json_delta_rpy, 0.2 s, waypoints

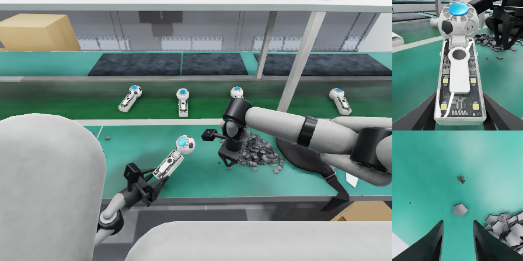R 465 -63 47, 0 0 -100, 87 -50 0, 31. L 401 172 61, 71 -70 -10, -70 -71 4, 45. Base. Camera 61 60 615, 70 0 -72, 0 -100 1

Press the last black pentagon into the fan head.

{"right": {"position": {"x": 7.1, "y": -7.7, "z": -19.1}, "rotation": {"roll": -0.3, "pitch": 0.3, "yaw": -0.1}, "grip": 0.37}, "left": {"position": {"x": -0.5, "y": -0.7, "z": 2.6}, "rotation": {"roll": -0.3, "pitch": -0.1, "yaw": 0.1}, "grip": 0.00}}
